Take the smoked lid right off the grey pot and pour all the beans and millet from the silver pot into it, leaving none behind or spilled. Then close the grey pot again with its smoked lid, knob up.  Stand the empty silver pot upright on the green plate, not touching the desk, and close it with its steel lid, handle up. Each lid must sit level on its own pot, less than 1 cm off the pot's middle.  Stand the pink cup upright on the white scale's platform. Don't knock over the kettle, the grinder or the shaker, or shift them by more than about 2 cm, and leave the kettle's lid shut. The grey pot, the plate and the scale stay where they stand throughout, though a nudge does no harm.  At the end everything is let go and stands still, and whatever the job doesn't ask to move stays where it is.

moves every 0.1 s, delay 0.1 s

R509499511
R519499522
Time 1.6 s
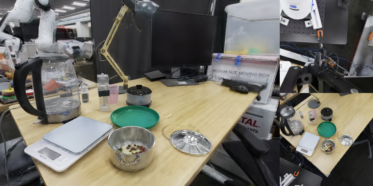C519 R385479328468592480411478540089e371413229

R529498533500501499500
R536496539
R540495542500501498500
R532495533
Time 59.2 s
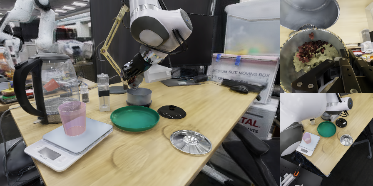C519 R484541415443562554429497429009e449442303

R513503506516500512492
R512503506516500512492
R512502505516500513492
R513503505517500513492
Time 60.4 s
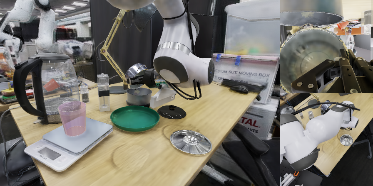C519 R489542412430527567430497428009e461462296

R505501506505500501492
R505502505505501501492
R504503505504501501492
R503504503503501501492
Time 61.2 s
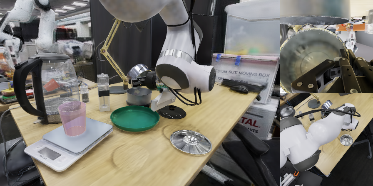C519 R490543414431522569430500429009e462467296

R499498499
R498499498
R499500498
R499500498
R499500498
R499500498
R499500498
R499500498
R498500498
R498501498
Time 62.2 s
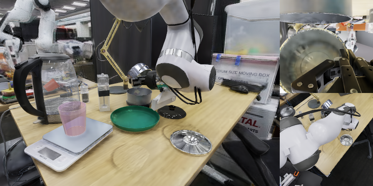C519 R490542414431522569430500429009e462467297

R498501498
R499501498
hold
hold
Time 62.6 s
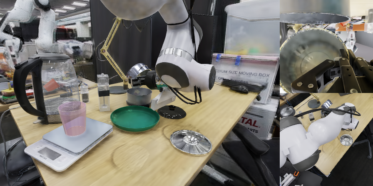C519 R490542414430522568430500429009e462466296

hold
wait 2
R501488501499502499492
R502476501498503498492
R505464501495509495492
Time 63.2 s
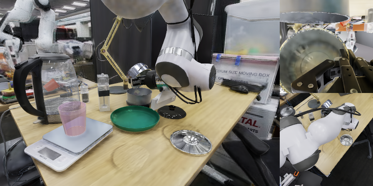C519 R490541413431522569429500429009e461464296

R507457500491514492492
R508460498487519491492
R507465495485521490492
R507474492483521491492
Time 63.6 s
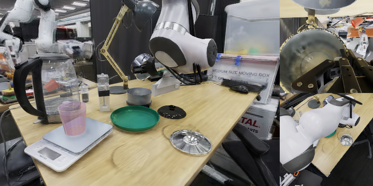C519 R495531415444532576420501440009e457450293

R508481492483522492492
R511486493483522493492
R514489495484522494492
R517490498484522494492
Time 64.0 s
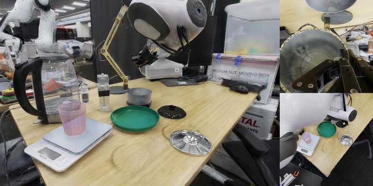C519 R499525413465549580408500460009e446432292

R519491500484522495492
R522492501483522496492
R523492502483522497492
R525493502483521497492
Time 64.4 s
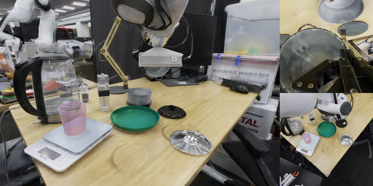C519 R507524410489566575401498487009e437424295

R526495502482520497492
R527496502482520498492
R528496502483521499492
R529496503483521500492
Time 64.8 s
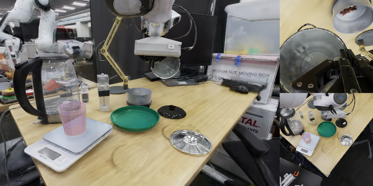C519 R513525407503577563400498507009e432422300

R530495505484520501492
R530496504484520501492
R528497503484520502492
R523499501484520504492
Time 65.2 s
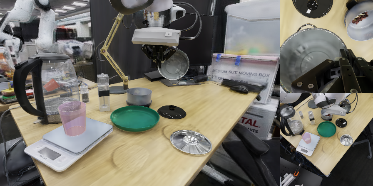C519 R520524403513587547405498531009e428422306

R520502499483519505492
R511504500483519506492
R504504501483519506492
R497504504483520506492
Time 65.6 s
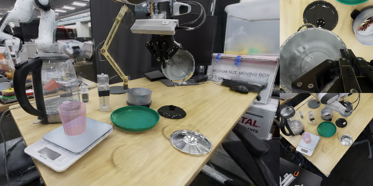C519 R523524397513594530415495552009e425423310

R493503506483520506492
R491503508484519507492
R491503509484519507492
R491503509484519508492
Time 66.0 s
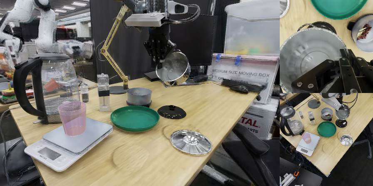C519 R518524395506599514430494571009e424425314

R492503508484520508492
R492504509485520509492
R493505509485519509492
R492507509487519510492
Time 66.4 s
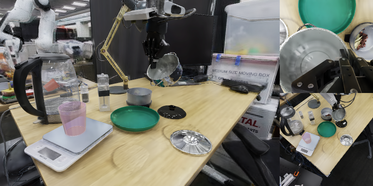C519 R511524393493600502448494585009e425430318

R491508510488520511492
R490511510491520512492
R491512509492521513492
R491515508494521514492
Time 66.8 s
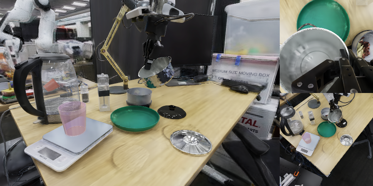C519 R506526392476597495471498596009e430437321

R491516508494521515492
R491519508496520515492
R491521508496520515492
R492525508498521516492
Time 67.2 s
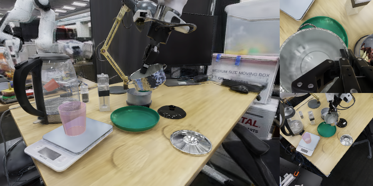C519 R502529391461592498491498600009e435443321

R493526508498521516492
R495528507499521516492
R497529507500521517492
R498534507502521517492
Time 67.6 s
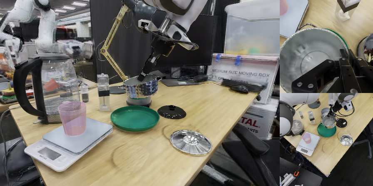C519 R500537390446583511518499598009e442449319

R499539507503521517492
R499543506502516514492
R499544507501512510492
R499540509501508507492
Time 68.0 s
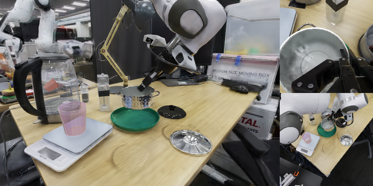C519 R501548389437573526537499593009e447455316

R498534512500506505492
R497523512500504503492
R498519512
R499516511
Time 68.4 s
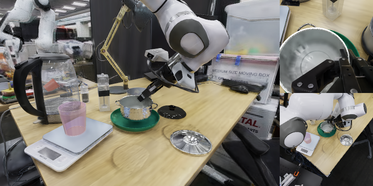C519 R501555389435571529541500591009e449459315

R499516510
R499517510
R499517510
R499516510
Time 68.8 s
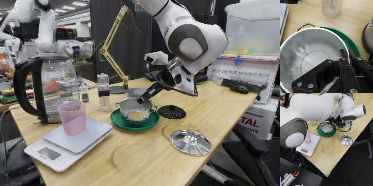C519 R501558389436570530542500591009e450460316

R499515510
R500515510
R500513510
R500511510
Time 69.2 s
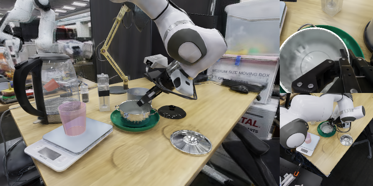C519 R501560389436570530542500591009e450461316

R501509510
R501508510
R501507511
R501507511
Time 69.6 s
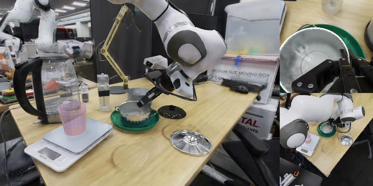C519 R500561389435570530542500591009e450462316

R501507510
R502504508
R502502505500499499529
R501502503500499499529
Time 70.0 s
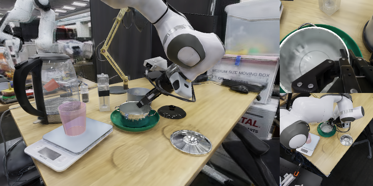C519 R500562391435570530542500591009e451464316

R501501500499499499529
R501501499499499499518
R501498498499499499506
R501497498
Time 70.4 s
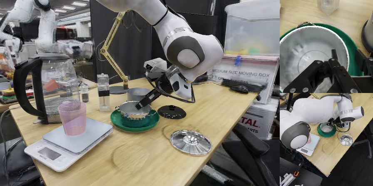C519 R501563392435570530542500591038e451466316

R500497497
R500498496
R499498496
R499498496
R499498496
R499498497
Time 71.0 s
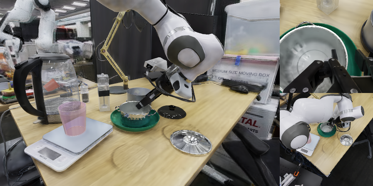C519 R501563393436570530542500591038e451466316

R499498497
R499498498
R499499499
hold
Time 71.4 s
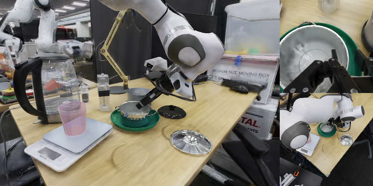C519 R501562392436571529541500591038e451466316

hold
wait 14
R500487500
R500474500
R502464500499499497500
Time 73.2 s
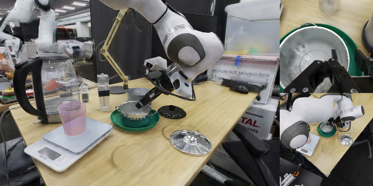C519 R501561392436571529541500591038e450464316

R503458499497497494500
R507462499495494490506
R509467500494491487506
R516478502493490484508
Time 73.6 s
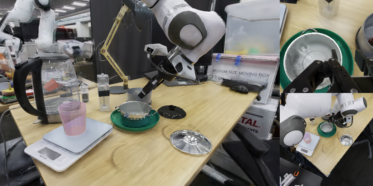C519 R503550392440576525538499593041e448458317

R522487504493489483500
R532498507494489481506
R538506509495488479500
R542515510496487478500
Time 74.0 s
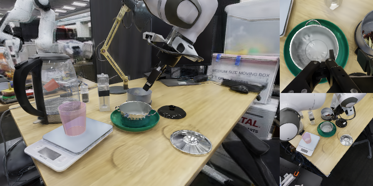C519 R508544392452587513528501596048e444454319

R543521511496485477500
R543525511497485477500
R542527512497484477500
R538526511498485478500
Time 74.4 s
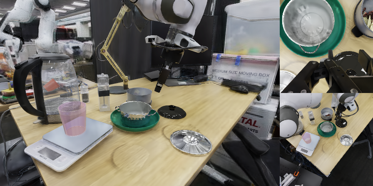C519 R520547393472596504517501598049e442457323

R533523510499486481500
R527521508499488484500
R522518504499491489500
R518516502499493492500
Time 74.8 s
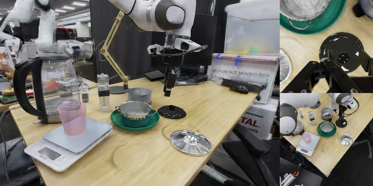C519 R529552396491600500506500600049e440459326

R515514502500495495500
R514514503500495496500
R513514503500496496500
R513514504500496496500
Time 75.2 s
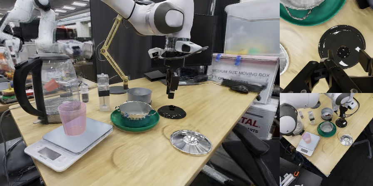C519 R532554396496600500503500600049e440460327

R514514505500496496500
R512512505500496497500
R510510505500496498500
R508508505500496498500
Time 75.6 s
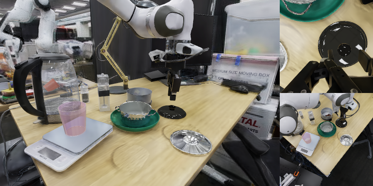C519 R534556396498600500502500600049e440461327

R508507505500497498500
R507507505500497498500
R507508505500497499500
R506507505
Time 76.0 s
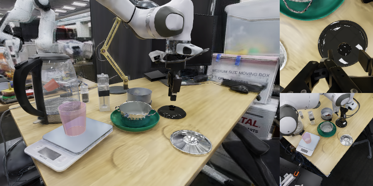C519 R534556396499600500501500600049e440462327

R506504505
R505499504
R503496503
R501495501
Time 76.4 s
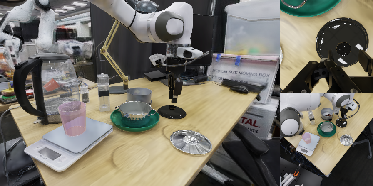C519 R536559397500600500499500600049e441466327

R498496500
R497498499
R496499499
R497500499
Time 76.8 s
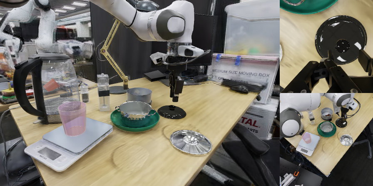C519 R536557397500600500499500600049e442466327

R497500499
R497500500
R498500500
R498500500
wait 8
R498506500
R498513500
R498517501
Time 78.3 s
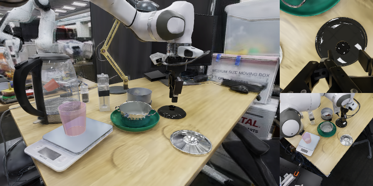C519 R535559397499600500499500600049e442466327

R501518502
R503517502
R505516503
R506516503
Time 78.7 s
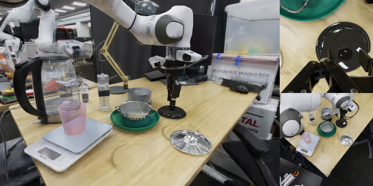C519 R534562396497600499499501600049e441466327

R506515504
R506515504
R507515504
R507512504
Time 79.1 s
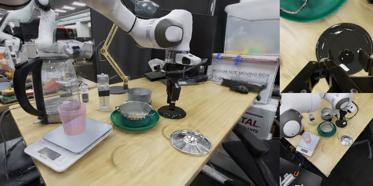C519 R533565396497600499499501600049e442468327

R507510504
R507508504
R507506505
R507506505
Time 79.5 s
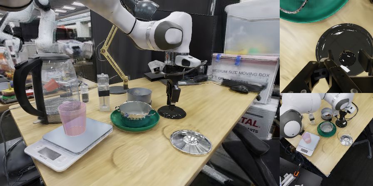C519 R533566396497600499499501600049e442468328

R507506505
R506506504
R505504504
R504502503500500499460
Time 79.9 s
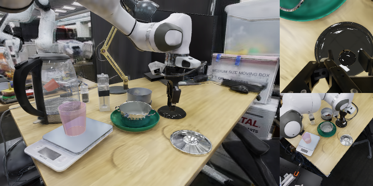C519 R534567396499600499499501600049e442469328

R503500502500500499460
R502499501500501499460
R500499500500501500467
R500499499500501500471
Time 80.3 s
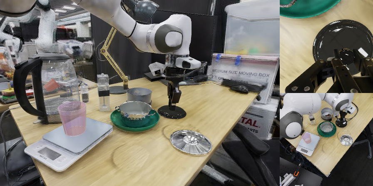C519 R535568397500600500498500600030e442471328

R500499499500501500471
R500499499500501500471
hold
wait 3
R498499500
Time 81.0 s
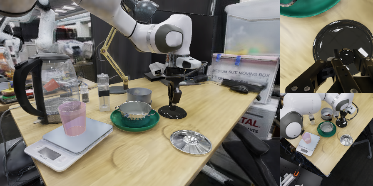C519 R536568397500600500499500600030e442471327

R498499500
R498499500
R498500500
R498499500
R498500500
R498500500
R498500500
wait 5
R499488499
